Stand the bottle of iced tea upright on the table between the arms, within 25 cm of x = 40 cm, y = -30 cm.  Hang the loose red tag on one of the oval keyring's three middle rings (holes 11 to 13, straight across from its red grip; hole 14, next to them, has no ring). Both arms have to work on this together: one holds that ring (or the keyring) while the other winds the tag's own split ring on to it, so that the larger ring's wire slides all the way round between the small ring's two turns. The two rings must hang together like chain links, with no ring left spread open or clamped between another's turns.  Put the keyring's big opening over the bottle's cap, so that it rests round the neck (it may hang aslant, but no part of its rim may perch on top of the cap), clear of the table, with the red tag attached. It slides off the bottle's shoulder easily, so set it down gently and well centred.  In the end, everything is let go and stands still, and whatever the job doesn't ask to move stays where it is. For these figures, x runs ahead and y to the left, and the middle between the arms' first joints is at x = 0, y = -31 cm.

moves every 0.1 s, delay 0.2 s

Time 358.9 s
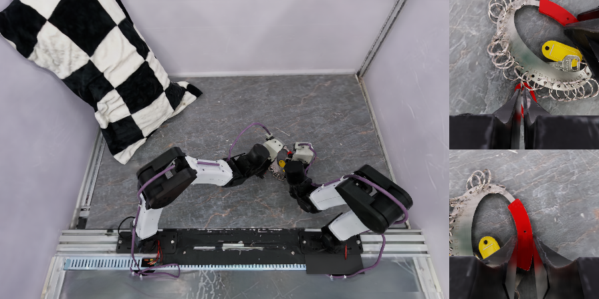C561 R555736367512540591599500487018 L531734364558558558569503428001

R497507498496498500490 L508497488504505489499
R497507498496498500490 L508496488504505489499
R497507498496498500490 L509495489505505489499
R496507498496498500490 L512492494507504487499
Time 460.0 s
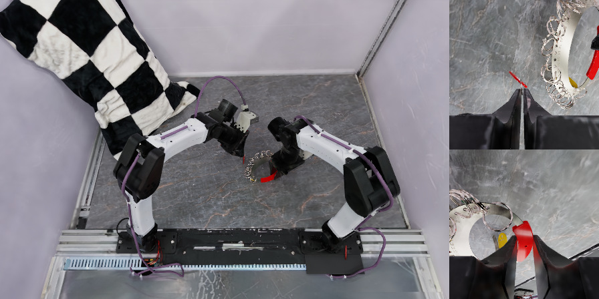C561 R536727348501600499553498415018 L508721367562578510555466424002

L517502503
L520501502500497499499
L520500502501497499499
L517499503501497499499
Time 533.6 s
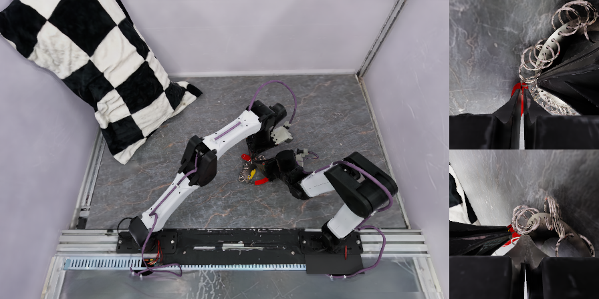C561 R522737367464559572525581446000 L518735371512599497530494405001

R502506498498500498500 L504488496496503493499
R502506498498500498500 L504488496496503493499
R502506498498500498500 L504488496496503493499
R502506498498500498500 L504488496496503493499
R502506498498500498500 L504488496496503493499
R502506498498500498500 L504488496496503493499
R502506498498500498500 L505487496496503493499
R502506498498500498500 L505487496496503492499
R502506498498500498500 L506485495496502492499
R502506498498500498500 L506484495496503492499
R502506498498500498500 L505484494496503493499
R502506498498500498500 L506483494496502492499
R502506498498500498500 L506483494496502492499
R502506498498500498500 L506483494496502492499
R502506498498500498500 L506483494496502492499
R502506498498500498500 L506483494496502492499
R502506498498500498500 L506483494496502492499
R502506498498500498500 L506483494496502492499
R502506498498500498500 L506483494496502492499
R502506498498500498500 L506483494496502492499
R502506498498500498500 L506483494496502492499
R502506498498500498500 L506483494496502492499
R502506498498500498500 L506483494496502492499
R502506498498500498500 L506483494496502492499
R502506498498500498500 L506483494496502492499
R502506498498500498500 L506484495497502490499
R502506498498500498500 L505485495498502487499
R502506498498500498500 L505485494498502484499
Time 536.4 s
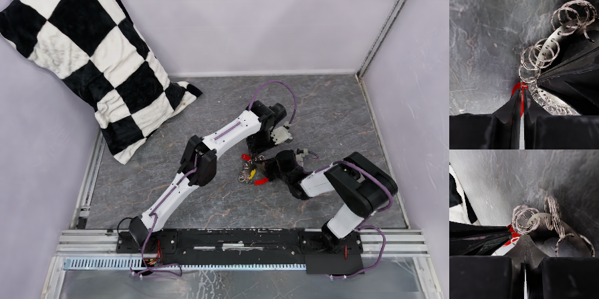C561 R522737367464559572525581446000 L518735371512599497530494405001

R503506498498500498500 L505486496499501482499
R503506499498501497500 L507486496499501481499
R503506499498501497500 L508486497500502480499
R504506499498501497500 L507486502502501480499
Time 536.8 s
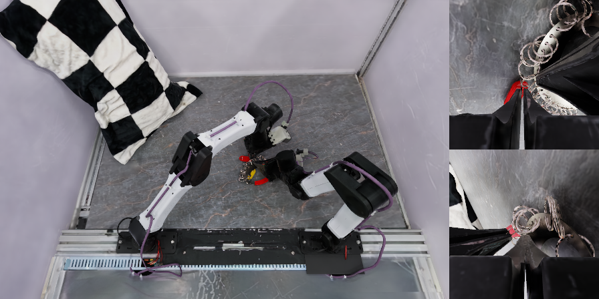C561 R521737367463559572525581446000 L517735370519598498530493405001

R504506499498501497500 L507485503502501479499
R504506499498501497500 L507486503501501480499
R504506500498502497500 L506486503501501482499
R504506500498502497500 L506486503501501485499
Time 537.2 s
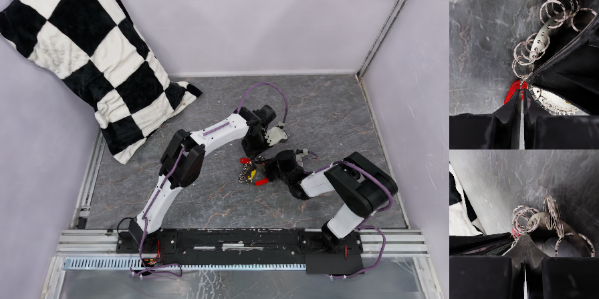C561 R521737367463559571526581446000 L517735369530595501530491405001

R504506500498502497500 L507486503501502488499
R504506500498502497500 L507486503500502490499
R504506500498502497500 L507486503500502490499
R504506500498502497500 L506486503500502490499
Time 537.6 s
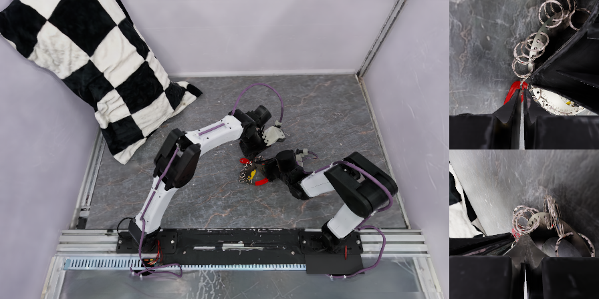C561 R521737367463559571526581446000 L517735369536593502530490405001

R505506500498502497500 L507486503500502491499
R505506500498502497500 L507486502501502493499
R504506500498502497500 L507487502501502495499
R504506500498502497500 L506488502502501495499
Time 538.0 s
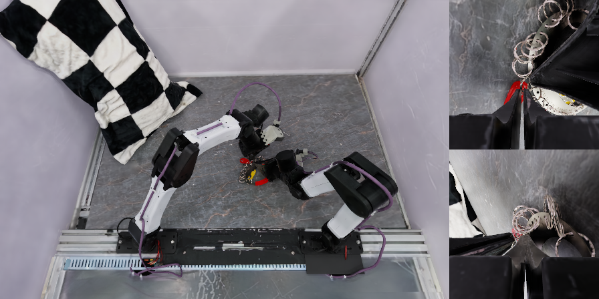C561 R521737367463559571526581446000 L517734369539592500529488405001

R504506500498502497500 L506491501501501496499
R505506500498502497500 L506493501501501497499
R504506500498502497500 L506493501501501497499
R504506500498502497500 L506493501501501497499
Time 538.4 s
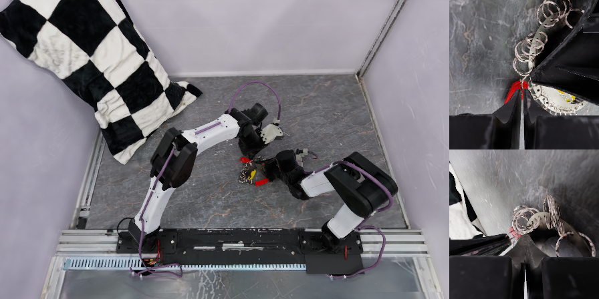C561 R521737367463559571526581447000 L517733369541591501528488405001

R504506500498502497500 L506493501501500497499
R504506500498502497500 L506493501501500497499
R504506500498502497500 L506493501501500497499
R505506500498502497500 L506493501501500497499
R505506500498502497500 L506493501501500497499
R505506500498502497500 L506494501
R504506500498502497500 L506494501
R504506500498502497500 L506494501
R504506500498502497500 L506494501
R504506500498502497500 L506494501
R504506500498502497500 L506494501
R504506500498502497500 L506494501
R504506500498502497500 L505494501
R505506500498502497500 L505494501
R505506500498502497500 L505494501
R505506500498502497500 L505494501
R504506500498502497500 L504495501
R504506500498502497500 L503496502
R504506500498502497500 L502498503
R504506500498502497500 L500499504
R504506500498502497500 L499500504499501499499
R504506500498502497500 L498502503497502501499
R504506500498502497500 L498503503494504503499
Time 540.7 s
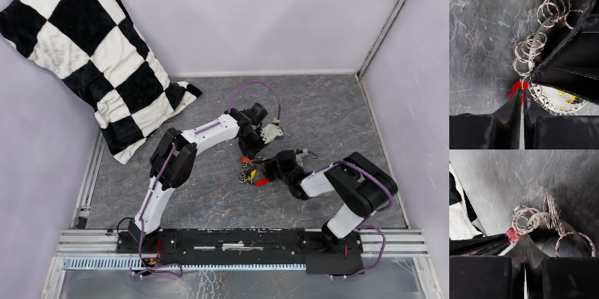C561 R521737367463559571526581447000 L517733369542591501528488405002

R505506500498502497500 L497504503492505505499
R505508499497502496500 L497508501489505507499
R505509498497502496500 L496512499489505507499
R504508499497501497500 L492514497489505509499
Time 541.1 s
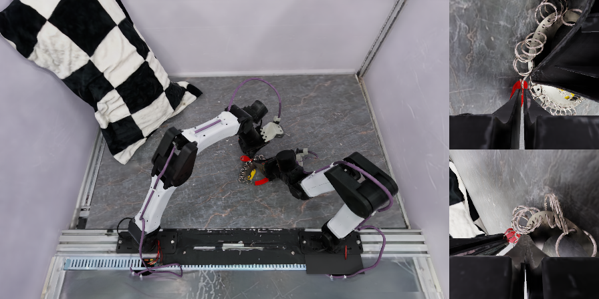C561 R521737367462559572525581447000 L518731370541591497526485405002

R504506500498502497500 L473535502491502518499
R504506500498502497500 L459554509493499525499
R503506499498501497500 L453561513496497527499
R504506500498502497500 L454557515499497525499
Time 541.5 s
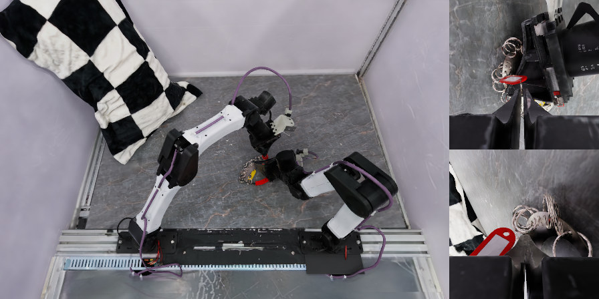C561 R521737367463559571526581446000 L529720366554583485514473405002

R505506500498502497500 L457550519502497523499
R504506500498502497500 L458549519502497523499
R505506500498502497500 L458549519502497523499
R504506500498502497500 L459548519502496522499
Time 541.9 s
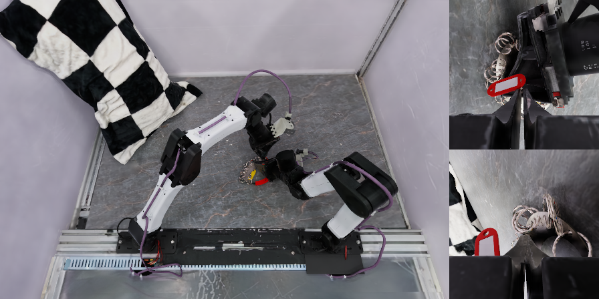C561 R521737367463559571526581446000 L528723365551584481514470406002

R504506500498502497500 L464542517504496520499
R504506500498501497500 L473531514505497517499
R505506500498502497500 L481521510506499514499
R504506500498502497500 L485515508506499511499
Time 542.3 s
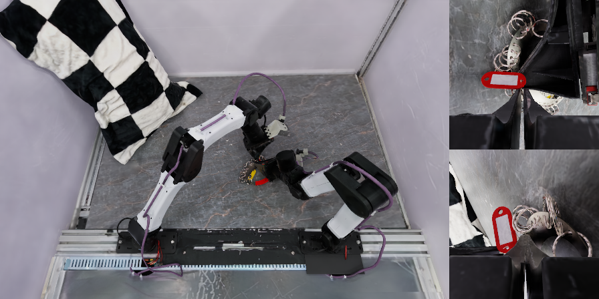C561 R521737367463559571526581446000 L521730367544587479518468407002

R504506499498501497500 L489510507506499509499
R504506500498501497500 L491508506505499508499
R504506500498502497500 L492507505504499506499
R503506499498501497500 L493506505504499506499
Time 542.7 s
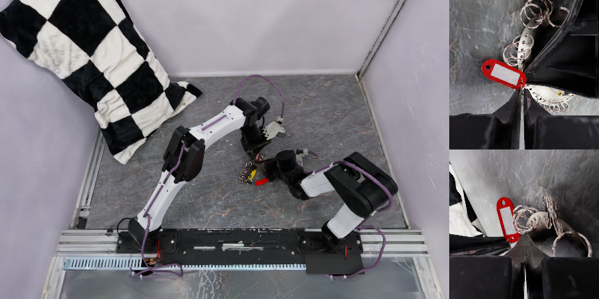C561 R521737367463559571526581447000 L519733368539590480520471406002

R504506499498501497500 L493506505503498505499
R504506500498502497500 L493506505503498504499
R504506500498501497500 L493506505502498504499
R504506499498501497500 L493506505502498504499
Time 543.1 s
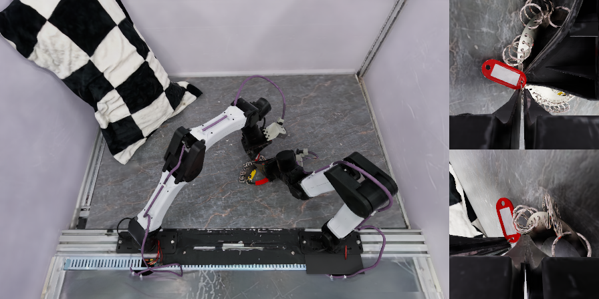C561 R521737367463559571526581447000 L519733368538591481520472406002

R504506500498502497500 L493506505502498504499
R503506499498501497500 L493506505502498504499
R504506499498501497500 L493506505502499504499
R504506500498502497500 L493506505502499504499
R504506500498501497500 L494504505502499503499
R504506499498501497500 L494503505502499503499
R504506500498501497500 L495501504501499502499
R504506499498501497500 L496499504
R504506499498501497500 L497497504501500501499
R503506499498501497500 L499495503
R503506499498501497500 L503492504501500497499
R504506499498501497500 L504491504501500496499
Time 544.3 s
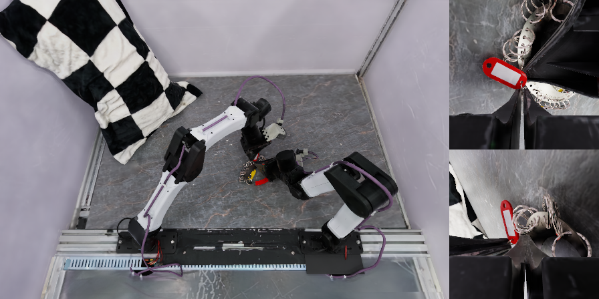C561 R521737367463559571526581447000 L518733368535592481521473406002

R504506500498501497500 L504491504501501496499
R504506499498501497500 L504491504501501496499
R504506499498501497500 L504491504501500496499
R504506499498501497500 L504491504501500496499
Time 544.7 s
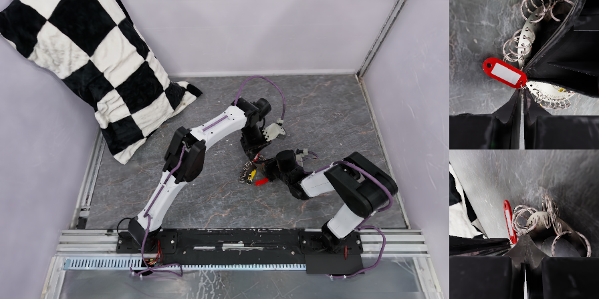C561 R521737367463559571526581447000 L518733368535592481521473406002

R504506499498501497500 L505491503501500496499
R503506499498501497500 L505491503501500496499
R504506499498501497500 L505491502501500497499
R504506499498501497500 L505491502501500497499
R504506499498501497500 L505492502501500497499
R504506499498501497500 L505494502501500497499
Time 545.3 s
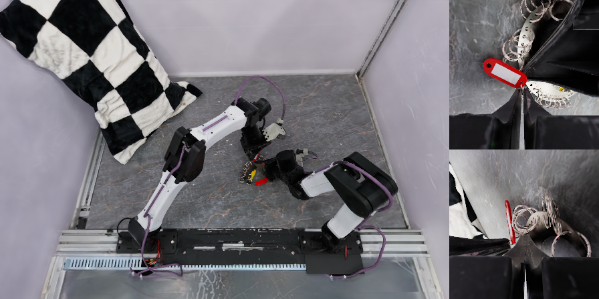C561 R521737367463559571526581447000 L518733368535592481520473406002

R504506499498501497500 L504496500
R504506499498501497500 L504496500
R504506499498501497500 L503496501
R503506499498501497500 L503496501
